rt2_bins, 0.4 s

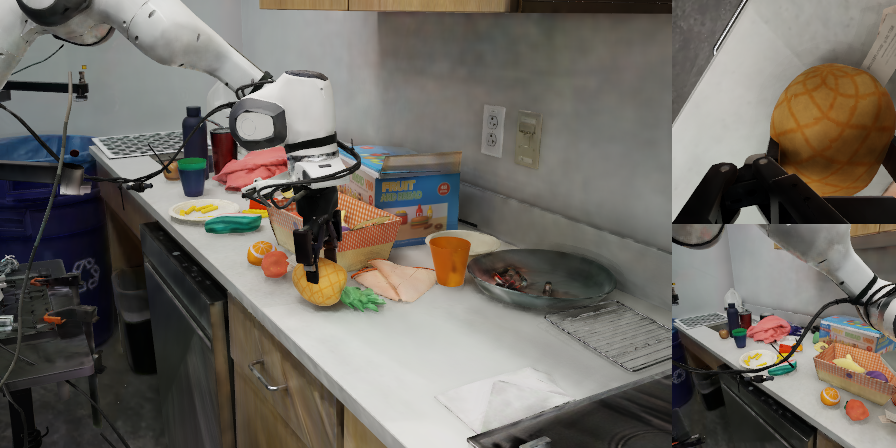R 581 -376 60, 5 -6 -100, 77 64 0, 72. Camera 104 -1396 508, 42 85 -30, 90 -44 0

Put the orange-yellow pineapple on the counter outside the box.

0 125 128 129 127 128 127 1
